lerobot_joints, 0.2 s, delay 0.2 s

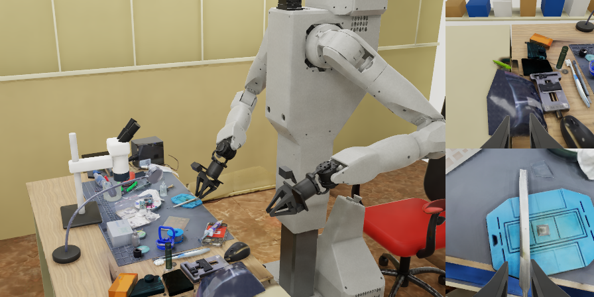R joints -5 -40 55 109 -61 -27 -47, 426 -80 30, 62 15 -77, 24 -97 1, 20. L joints -45 32 26 -121 39 19 3, 400 479 215, 91 0 -42, -1 -100 0, 18. Torso joints -240. Camera 1053 1680 908, -36 -87 -34, -92 38 0
{"right_j1.pos": -4.9, "right_j2.pos": -39.6, "right_j3.pos": 54.8, "right_j4.pos": 109.3, "right_j5.pos": -60.6, "right_j6.pos": -26.6, "right_j7.pos": -46.6, "right_grip.pos": 22, "left_j1.pos": -45.3, "left_j2.pos": 32.4, "left_j3.pos": 26.0, "left_j4.pos": -120.8, "left_j5.pos": 39.3, "left_j6.pos": 18.7, "left_j7.pos": 2.9, "left_grip.pos": 20, "t1.pos": -240.0}

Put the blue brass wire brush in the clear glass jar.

{"right_j1.pos": -1.7, "right_j2.pos": -51.0, "right_j3.pos": 47.4, "right_j4.pos": 119.3, "right_j5.pos": -61.4, "right_j6.pos": -30.7, "right_j7.pos": -38.7, "right_grip.pos": 23, "left_j1.pos": -45.3, "left_j2.pos": 32.4, "left_j3.pos": 26.0, "left_j4.pos": -120.8, "left_j5.pos": 39.3, "left_j6.pos": 18.7, "left_j7.pos": 2.9, "left_grip.pos": 19, "t1.pos": -240.0}
